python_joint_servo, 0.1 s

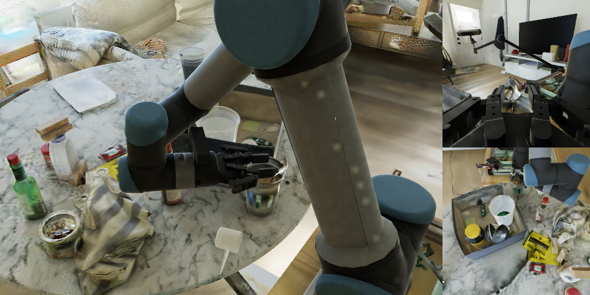R joints -175 -65 115 -57 -135 175, 273 -17 149, -64 -76 -9, -76 65 0, 37. Camera -57 548 715, 49 -61 -62, -79 -62 0
arm.servo_j([-3.057, -1.133, 2.008, -0.999, -2.352, 3.057])
arm.gripper.move(0.037)

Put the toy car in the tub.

arm.servo_j([-3.040, -1.123, 1.976, -0.974, -2.336, 3.061])
